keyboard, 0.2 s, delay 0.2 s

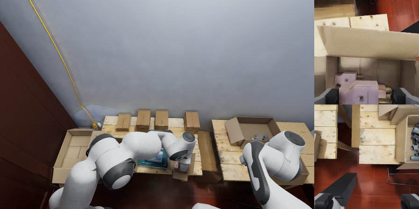R 500 809 274, -2 100 0, 100 2 -3, 78. L 175 1045 392, 2 100 -4, -17 -4 -98, 58. Camera 1140, 0 77 64, 100 0 0

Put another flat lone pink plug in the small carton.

L> f1 x5
